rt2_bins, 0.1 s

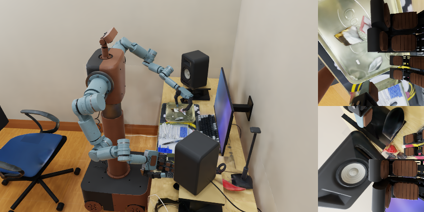R 433 -494 108, 84 -53 13, -54 -81 22, 86, tips -75 -61 116, -98 -158 118, -75 -172 114, -14 -82 63, 5 -92 53. L 480 151 92, -44 -27 -86, 90 -11 -43, 40, tips -73 76 106, -77 126 112, -53 137 111, -12 82 60, 8 92 54. Camera 495 -1561 1272, -9 82 -56, 99 10 0

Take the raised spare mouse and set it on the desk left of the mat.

0 134 126 121 147 128 135 116 128 128 128 128 128 128 128 128 128 128 128 128 128 128 128 128 128 128 128 128 128 181 128 128 128 128 128 128 128 128 128 128 128 128 128 128 128
